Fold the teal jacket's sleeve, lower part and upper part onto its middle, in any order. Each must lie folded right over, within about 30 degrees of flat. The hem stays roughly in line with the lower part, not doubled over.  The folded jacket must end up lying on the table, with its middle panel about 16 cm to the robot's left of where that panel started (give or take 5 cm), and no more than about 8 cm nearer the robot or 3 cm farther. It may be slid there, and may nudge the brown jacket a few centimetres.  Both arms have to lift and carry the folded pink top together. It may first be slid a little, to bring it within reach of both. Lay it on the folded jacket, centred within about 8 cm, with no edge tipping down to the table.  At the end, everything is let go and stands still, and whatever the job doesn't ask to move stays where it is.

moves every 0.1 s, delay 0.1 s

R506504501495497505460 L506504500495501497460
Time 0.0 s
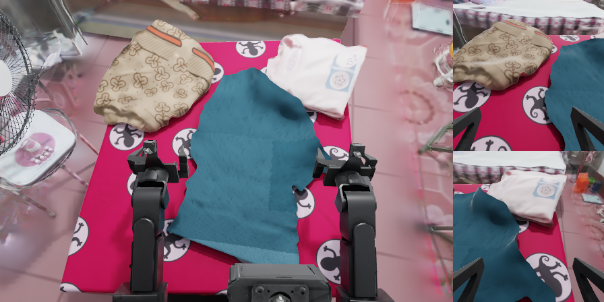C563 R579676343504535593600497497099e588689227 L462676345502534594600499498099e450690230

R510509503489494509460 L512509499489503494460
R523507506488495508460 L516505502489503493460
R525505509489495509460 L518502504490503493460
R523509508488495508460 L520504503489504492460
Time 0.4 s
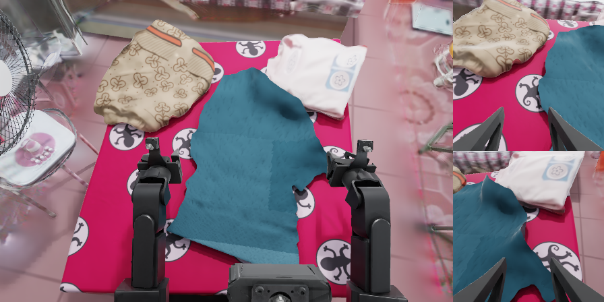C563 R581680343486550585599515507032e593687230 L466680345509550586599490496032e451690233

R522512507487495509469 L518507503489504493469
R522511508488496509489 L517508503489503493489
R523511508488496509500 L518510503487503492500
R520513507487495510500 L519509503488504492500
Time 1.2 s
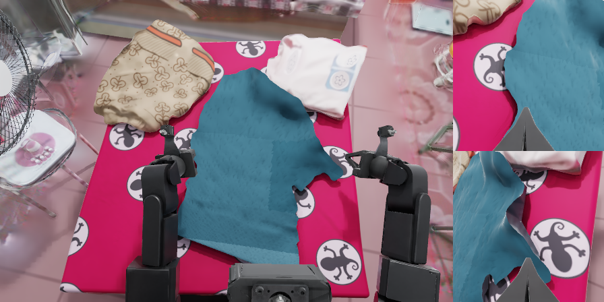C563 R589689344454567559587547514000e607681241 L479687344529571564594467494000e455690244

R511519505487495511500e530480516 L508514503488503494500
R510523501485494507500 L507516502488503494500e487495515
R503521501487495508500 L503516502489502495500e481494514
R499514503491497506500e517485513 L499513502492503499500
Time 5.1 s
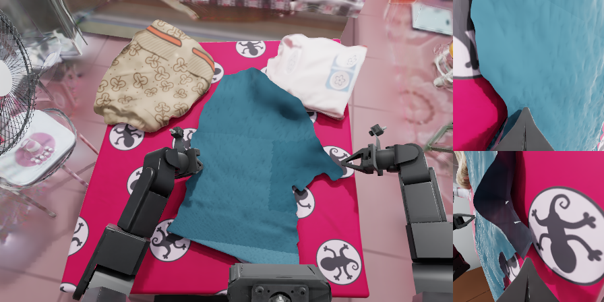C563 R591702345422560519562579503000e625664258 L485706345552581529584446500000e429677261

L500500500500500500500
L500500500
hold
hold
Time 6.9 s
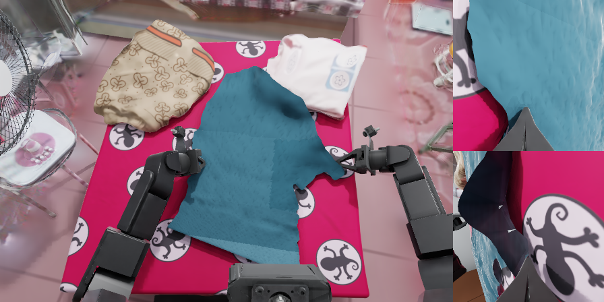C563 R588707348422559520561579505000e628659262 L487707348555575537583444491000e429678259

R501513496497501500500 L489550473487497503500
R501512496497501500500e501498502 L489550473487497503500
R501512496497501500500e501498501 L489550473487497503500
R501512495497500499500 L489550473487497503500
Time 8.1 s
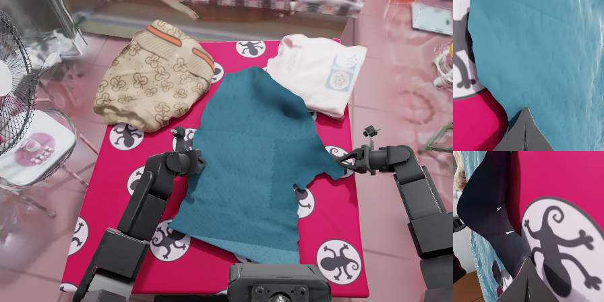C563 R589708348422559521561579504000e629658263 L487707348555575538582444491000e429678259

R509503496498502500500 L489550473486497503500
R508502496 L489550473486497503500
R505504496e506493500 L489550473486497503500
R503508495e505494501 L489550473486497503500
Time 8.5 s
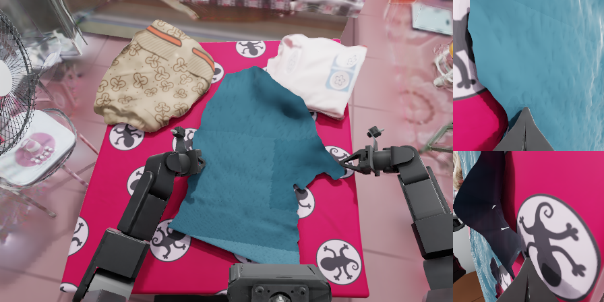C563 R591707348422558522560580502000e630657262 L487707348555575538582444491000e429678259

R503512493 L489550473486497503500
R502506498 L489550473486497503500
R500504499 L489550473486497503500
R500503499 L489550473486497503500
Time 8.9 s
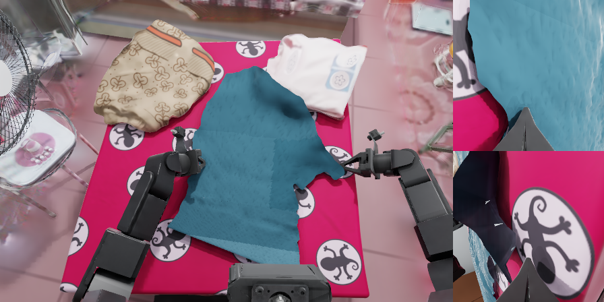C563 R592710346423560520562579502000e631655262 L487707348555575538582444491000e429678259

R500503499 L489550473486497503500
R500503499 L489550473486497503500
R500503499 L489550473486497503500
R500503499 L489550473486497503500
R499503499 L489550473486497503500
R499502499 L489550473486497503500
L489550473486497503500
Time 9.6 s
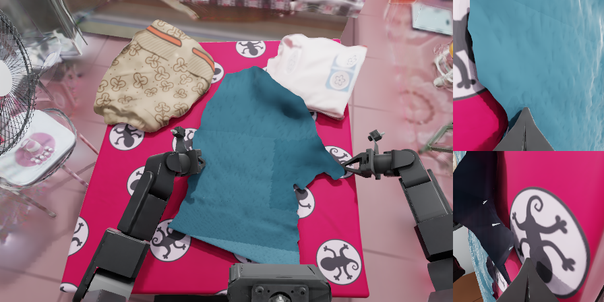C563 R593710346423560520562579501000e631655262 L487707348555575538582444491000e429678259

L489550473486497503500
L489549473486497503500
R496500500 L489550473486497503500
R494500500 L489550473486497503500
R492499500 L489549473486497503500
R489499499 L489550473486497503500
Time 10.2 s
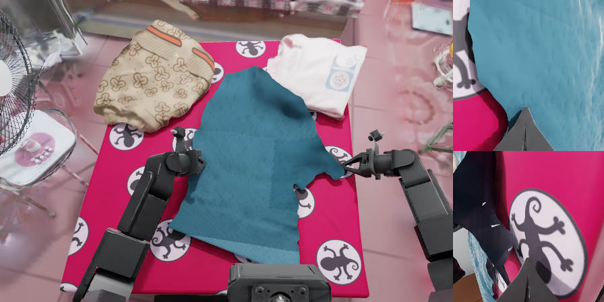C563 R593710346423560521562579500000e631655262 L487707348555575538582444491000e429678259

R486498499 L489550473487497503500
R485499498 L489550473486497503500
R484500497 L489550473486497503500
R483501496e499500501 L489550473486497503500
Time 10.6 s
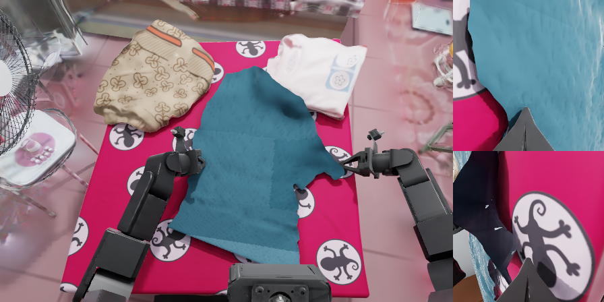C563 R591710347423560522562579500000e631655262 L487707348555575538582444491000e429678259

R483501496e500500501 L489550473486497503500
R486500495 L489550473486497503500
R484499496500497500500 L489550473486497503500
R500500500500500500500 L489550473486497503500
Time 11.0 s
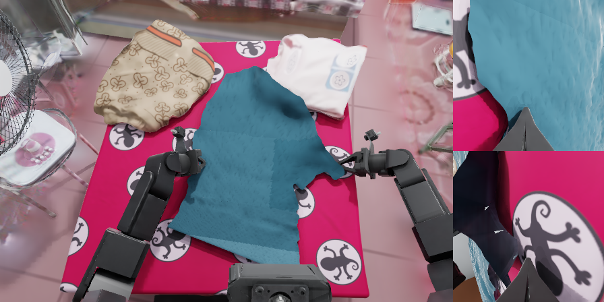C563 R589710347424561523562578499000e631655262 L487707348555575538582444491000e429678259

R500500500 L489550473486497503500
L489550473486497503500
L489550473486497503500
L489550473486497503500
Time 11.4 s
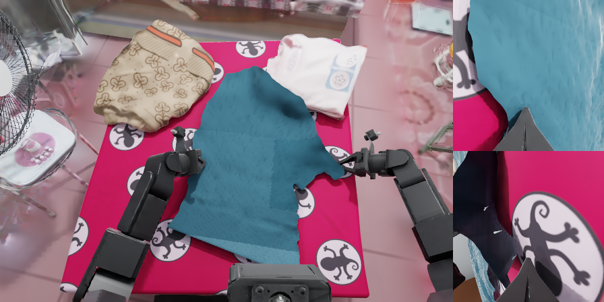C563 R590711347424561523562578499000e631655262 L487707348555575538582444491000e429678259

L489550473486498503500
R494500498499498500500 L489550473486497503500
R490500497499496500500 L489550473486497503500
R488497496500496501500 L489550473486497503500
R487494497 L489550473486497503500
R488487498 L489550473486497503500
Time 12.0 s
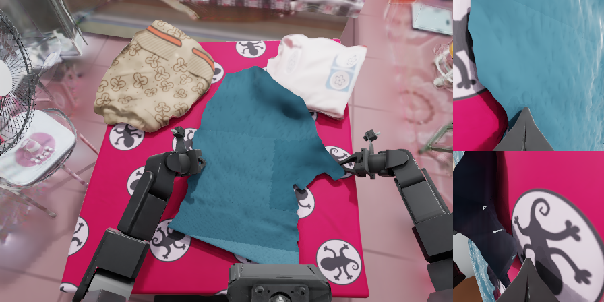C563 R589711347424561522562578498000e632655262 L487707348555575538582444491000e429678259

R488477499502497501500 L489550473486497503500
R487466499503496501500 L489550473486497503500
R486458499503496501500 L489549473487498503500
R481450500504496501500 L489550473486498503500
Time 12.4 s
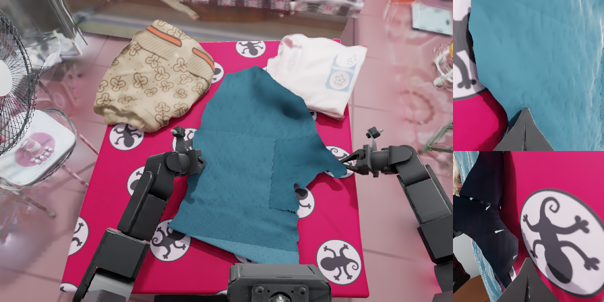C563 R589703346425563521563577495000e634652261 L487707348555574538582444491000e429678259

R476444501504496502500 L490550473486497503500
R468440500505495502500 L491550473486497503500
R463439500506494502500 L490550473486498503500
R454441499506494503500 L490550473486498503500
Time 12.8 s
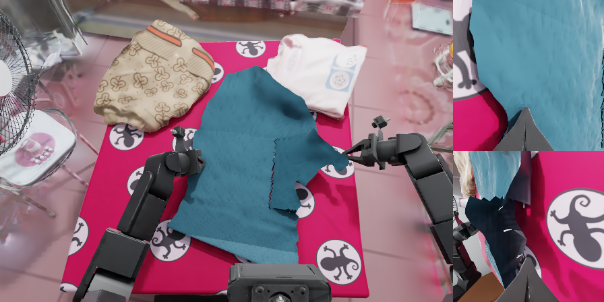C563 R585686347425563522563577493000e638648261 L487707348555574538582444491000e429678259

R450447497505494502500 L490550473486497503500
R461466494505493502500 L490550473486497503500
R473485493503493503500 L490549473487498503500
R487499493500497502500 L490549473487498503500
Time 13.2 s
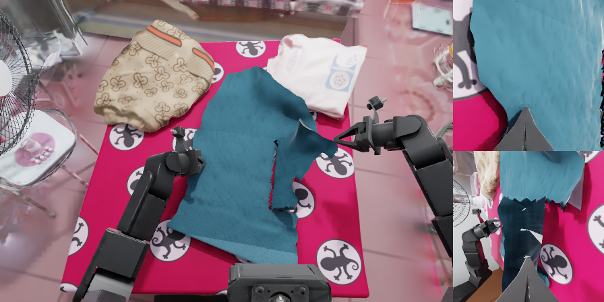C563 R576672348424561523563578499000e638646263 L487707348555574538582444491000e429678259

R490501494 L490550473486497503500
R490501494 L490549473486497503500
R490501494 L490549473486497503500
R491502494 L490549473487498503500
R492503495 L490549473487498503500
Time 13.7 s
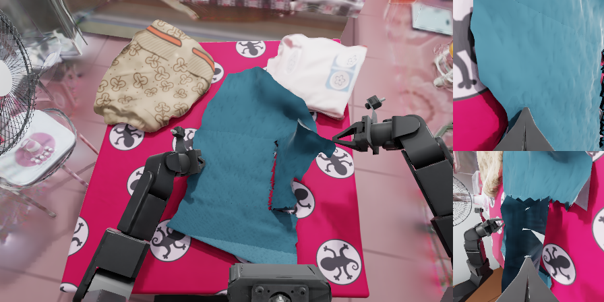C563 R574671348424560523562578500000e638646263 L487707348555575538582444491000e429678259

R493503495 L490549473486497503500
R493503495 L491549473486497503500
R501497491499499500500 L490549473487498503500
R509491488499501500500 L490549473487498503500
R519503489 L490549473486497503500
R528519493 L490549473486497503500
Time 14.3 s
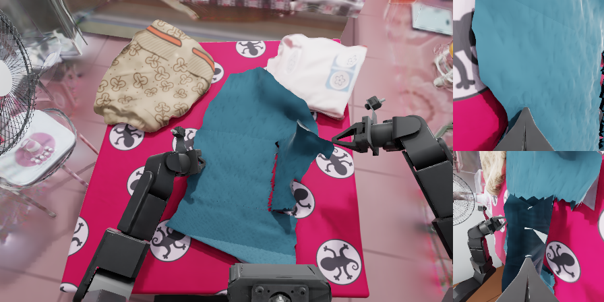C563 R575670345422559522561579502000e638646262 L487707348555574538582444491000e429678259

R532529498 L489549473487497504500
R536534501497504499500 L489549473487497504500
R514530501497504499500 L490549473487498503500
R492525501497504498500 L490549473487498503500
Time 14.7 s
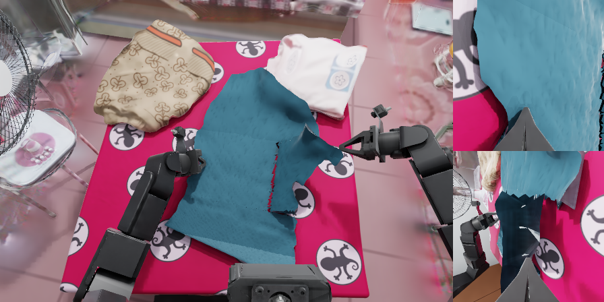C563 R582679344422559522561579501000e639647259 L487707348555574538582444491000e429678259

R481514500 L490549473487498503500
R470500497 L490549473487497503500
R460488495499497501500 L490549473487497503500
R452481494501495502500 L490549473486498503500
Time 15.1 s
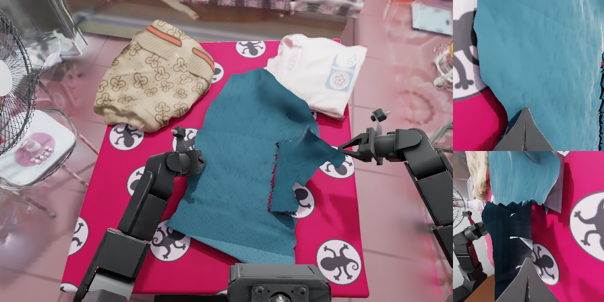C563 R580680346426562526563577494000e638648260 L487707348555574538582444491000e429678259

R447477494502493502500 L490549472486498504500
R448480491501494502500 L491550472486498504500
R456489489500494502500 L492549472486498503500
R457494487498493501500 L492549472487498503500
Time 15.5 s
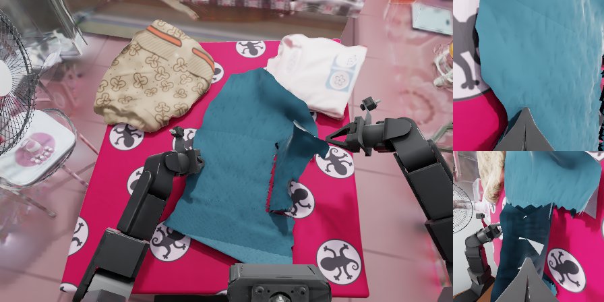C563 R567668348425559528562579499000e635648265 L486707348555574538582444492000e429678259

R455497487497495500500 L492549472487498503500
R456498487498494501500 L492549472487498503500
R454502484497493500500 L492549472487498503500
R454508484496495497500 L492549472487498503500
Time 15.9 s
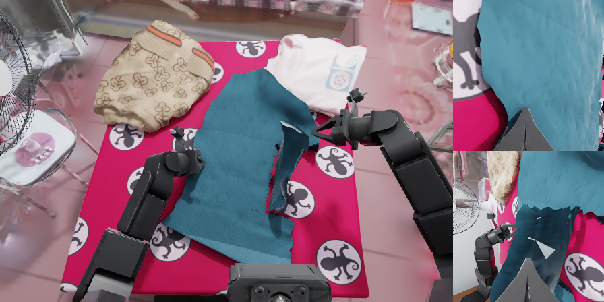C563 R557663349425560529562579499000e631649271 L486707348555574538582444492000e429678259

R457509484496494498500 L492549472486498503500
R455513481495493497500 L492549472487498503500
R456519482495495493500 L491549472487498504500
R459519482495494494500 L491549472487498504500
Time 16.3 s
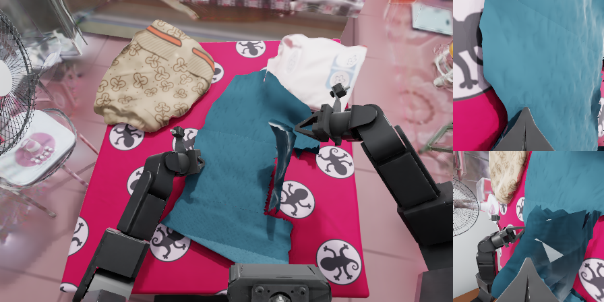C563 R545660351428563531566575500000e624650279 L487707348555574538582444491000e429678259

R458524479493494495500e474512515 L491549472487498503500
R460529481493496493500e472513515 L491549473487498503500
R462529479492495495500 L491549473487498503500
R463535478492494494500 L490549473487497504500
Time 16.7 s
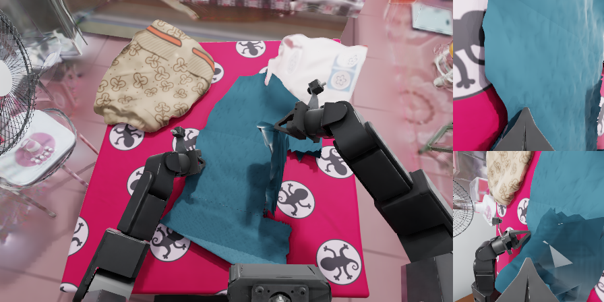C563 R533660351431566531569572501000e616651286 L487707347556574537582443491000e429678259

R464539481492496492500 L489550474487497504500
R468538479491496493500 L489549474487497504500
R467543477491495493500 L489549474487497504500
R468547478491495492500 L487549475487496504500
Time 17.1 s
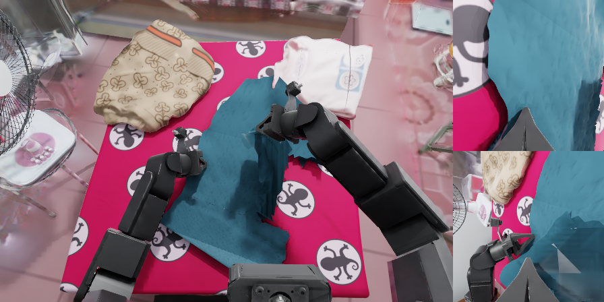C563 R522664352436570532574567502000e607652293 L488707347556574536582443490000e429678259

R471546477490495493500 L486549476488496504500
R473550474490495493500 L488538482491496504500
R472555473490496492500 L488527489494497503500
R475553472489495493500 L488524491495497503500
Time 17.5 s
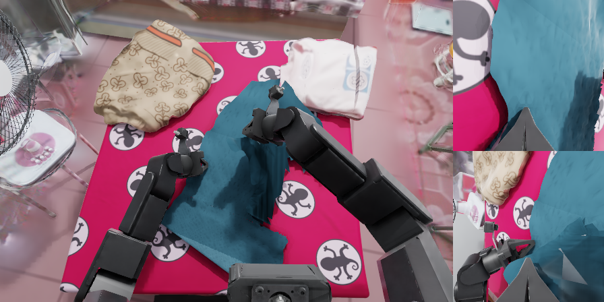C563 R513671353441574533578562501000e599653296 L489707346557574535581443489000e430679259

R478556471489495492500 L489514497497497502500
R480558474491496492500 L489505503499497502500
R482553475491497494500e479520492 L490502504500497502500
R502539467491498497500e501522481 L484497499499497500500
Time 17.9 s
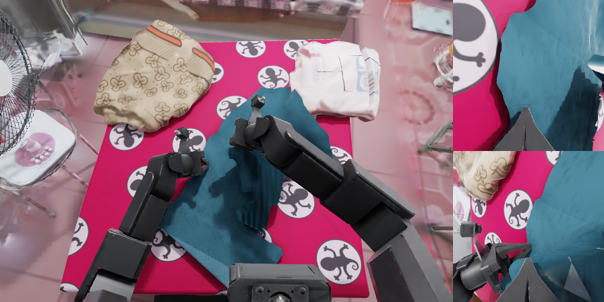C563 R505683351446579528583556501000e594656296 L490705347557574537581443489000e429678258

R521524463493500501500 L479492492497498499500
R534507471498501502500 L475484490498498498500
R541499482501503502500 L478484484500500497500
R538494485502504504500 L481489479500500497500
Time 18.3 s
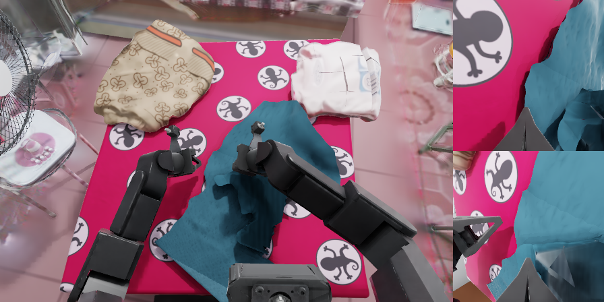C563 R512691336444581520582557499000e599662287 L483701344559573535580440492000e425677256

R534496481502503504500 L480494477499500497500
R535499479501503503500 L480495477499500497500
R535498481502504504500 L479495477499500498500
R535497482502504504500 L480496476499500497500
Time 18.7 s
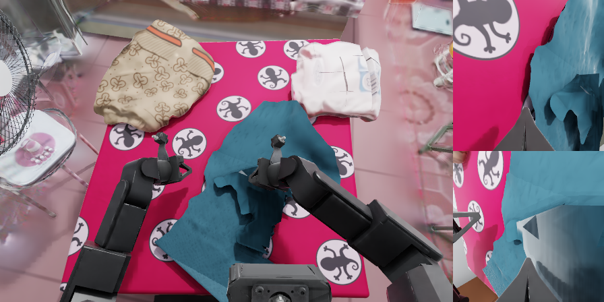C563 R522691326440577522578562498000e611665275 L476699336562572532577436493000e419676248

R536500480501504503500 L480498476499500497500
R536499482502504502500 L480499476498500498500e479489475
R536499481502503502500 L480498476498500498500e477486476
R536499481502503502500e527497456 L479499476499501499500
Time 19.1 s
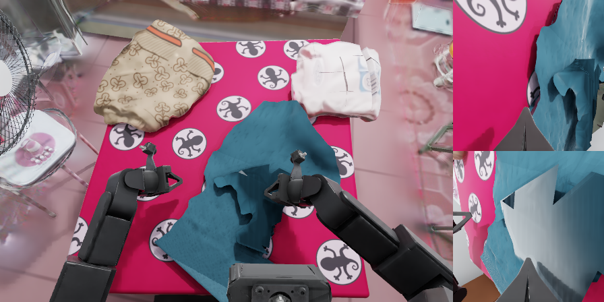C563 R532692317437574522575566496000e620666262 L471699329566569529574432494000e414674241

R537500481502504502500e526495453 L482500475499500498500
R535501481502504503500 L482501475499500498500
R537502480501504502500 L482500475499500497500
R539503482502505501500 L481501476499500498500e484485475
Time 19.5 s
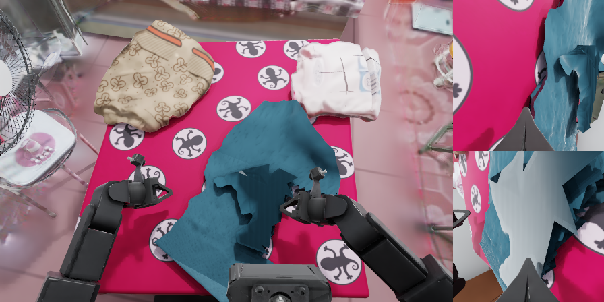C563 R543693306432569524570571495000e630664242 L464699319570567527570429495000e408669231

R536503480502504501500 L481502475498500498500e483483476
R535506480501503500500 L481505474498500499500
R534508480501503500500 L485507476499500498500
R533510481501504500500 L487508475498500497500
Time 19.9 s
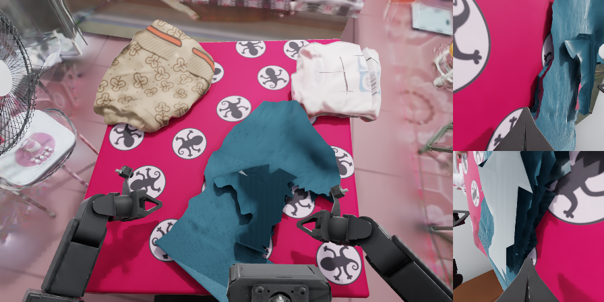C563 R553695295429565526566575495000e637658227 L459701310573564524567426495000e403665223

R526519486500504500500 L489513482497499498500
R518523494500503500500 L492516488497499499500
R515525499500504499500 L497515491498500498500
R514521500499504498500e496503488 L499513490498500498500
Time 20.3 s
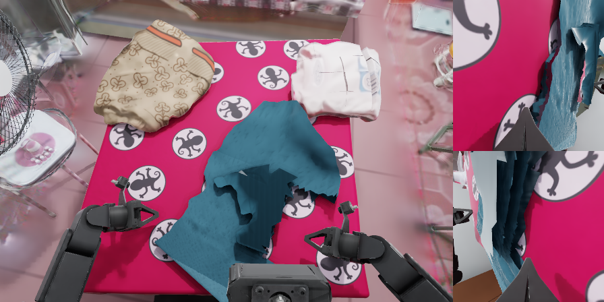C563 R557701289427562528563577495000e639654218 L456705306575562523565424495000e403664219

R511516501499503498500 L499511491497499499500
R508511505501504500500 L502510493497499498500
R509511505501503500500 L504509494498500498500
R508513504500503499500 L505509494498500498500e500499499
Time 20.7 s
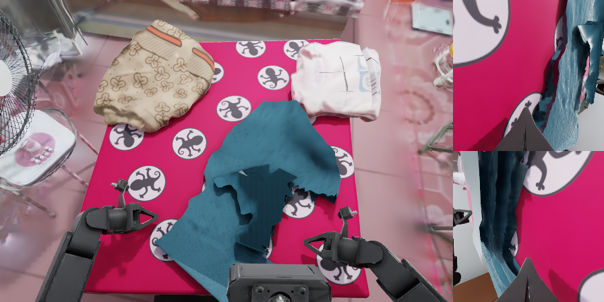C563 R556705287425561528562578494000e638655215 L455708305575562522564423497000e403664218

R508513505500504499500 L505508495498500498500e499499500
R506512504500503499500 L503507495498501498500
R506513502499503499500 L501507497
R507510504 L501506497
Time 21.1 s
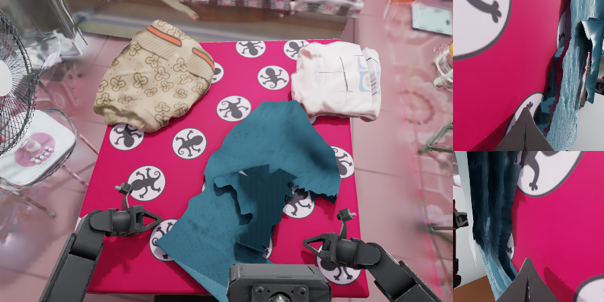C563 R556708288425560529560579493000e637657214 L457710304577560521562421499000e403665219

R507508503 L501503497
R508506504 L501501498
R508505504 L501501498
R508505504 L501501498
R507505503 L501501498
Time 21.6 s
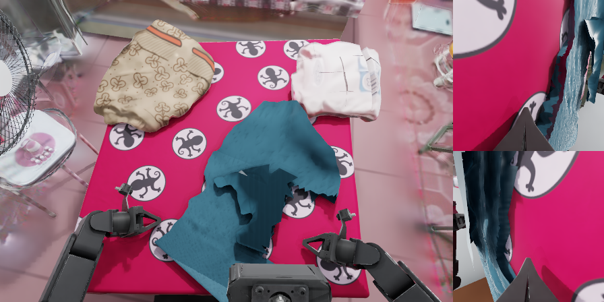C563 R557708288426560530560579492000e636657214 L457711304577560521562421499000e403665219

R505504502 L501501498
R503502501
R502501501
hold
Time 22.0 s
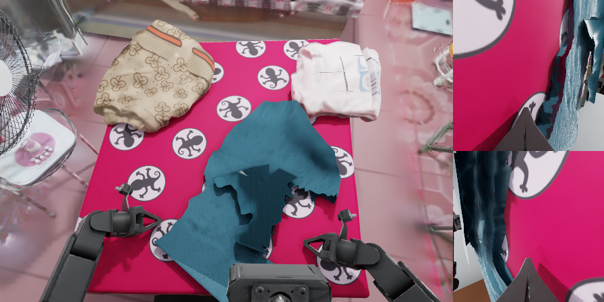C563 R558710288426561530561579491000e636657213 L457710304577560521562421499000e404665218

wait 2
R497500486 L498500495499502499500
R492499472501501500500 L496500491499503499500
R488496464 L493502489499502501500
R484490466501499502500 L492503488499503501500
R485489468 L491501489499504501500
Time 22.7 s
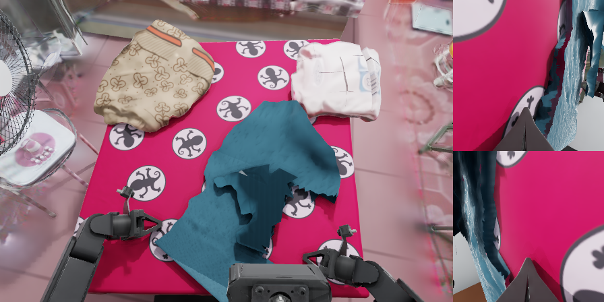C563 R556712277429562533563577489000e636654206 L458711300579559517560420495000e403664217

R484490466500500503500 L490500491
R484491466e496493475 L491501489499502501500
R483491466 L492500488500503501500e488487497
R482491467500501503500 L492499491500503501500e488486500
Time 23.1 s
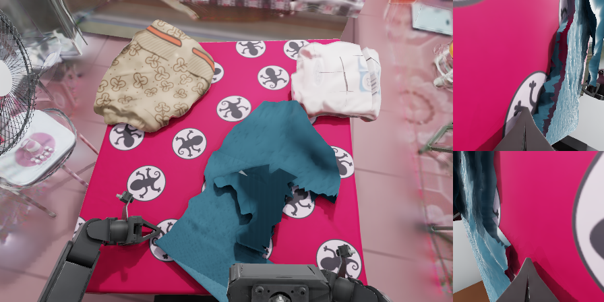C563 R552712264429562533562577488000e635651197 L457711296580558514559420493000e401662216

R481491471 L496500490499504502500
R477492472 L503502491499503501500
R476491476500500503500 L505501491499503501500
R481491481501500503500 L505499493500504501500
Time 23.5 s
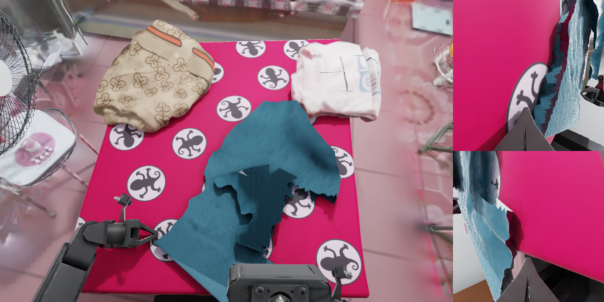C563 R547712254430563535563577488000e633649190 L456711294580559511560420492000e399660215

R487491489501500503500 L504498495
R487493498 L506499495
R484492504 L509499495
R483490505501499503500 L509499495
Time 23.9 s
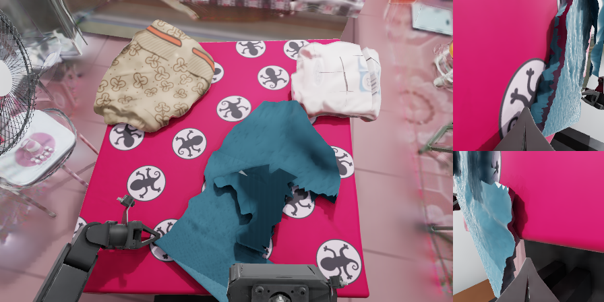C563 R544712250431563535563577486000e631650187 L458711292579560510561421490000e399660215

R487487508502499503500 L507498494
R490485511503499503500 L507498494e497497499
R489485510503499503500 L508498494
R488485510503499502500 L507498493
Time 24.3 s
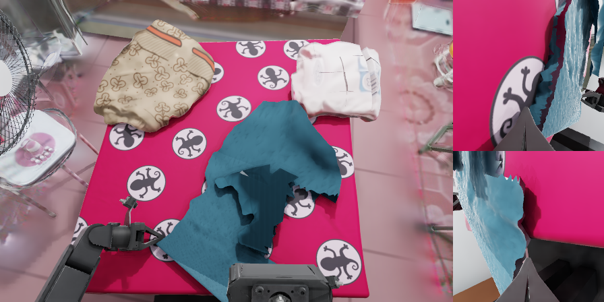C563 R542711250430563534562577485000e629651187 L460711292580560510561421491000e399659215

R487484510503499503500 L508497493
R486482511504499504500 L509497492
R487482510504499504500 L508497492
R487483510504499504500e494507500 L507497493
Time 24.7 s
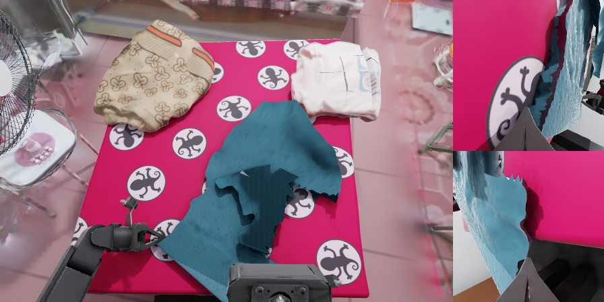C563 R542711250432565533564575485000e628652187 L460711291579561511561422492000e399659214

R487483510504499505500 L507497493
R488483511504501505500 L507497493
R489483511504500505500 L507497493
R489483510504500505500 L508497493
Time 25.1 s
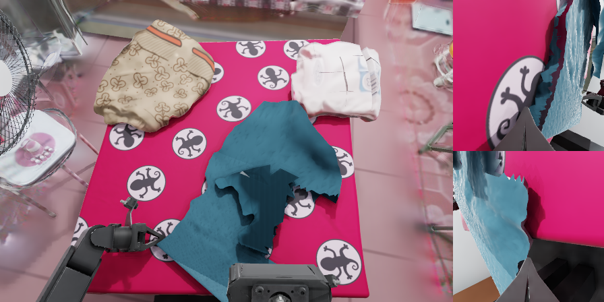C563 R541711250432565532564575485000e628653187 L460711291579561511562422492000e399659214

R489483511504500505500 L508497493
R489483510504500505500 L508497493
R485479512504500505500 L508495492
R482476513504500505500 L508493490
R476475518505498506500 L499492490500501499500
R470474521506497506500 L492492491
R466472526507497507500 L486491495500500498500
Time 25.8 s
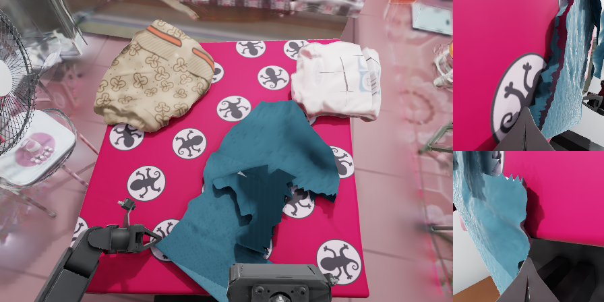C563 R539711252433568530566573484000e625656188 L457710291578561513562422493000e398657213

R463470526506497508500 L484492497500499498500
R464468529507496507500 L482492497500499499500
R464466530507496508500 L482490498
R466460528507497508500 L486484501499501499500
